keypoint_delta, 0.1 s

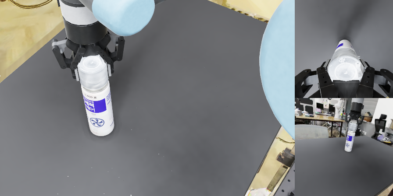R -112 597 544, 0 100 0, 98 0 20, 55. Camera 800, 0 78 62, 100 0 0

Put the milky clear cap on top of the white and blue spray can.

R500515501539501506461500490
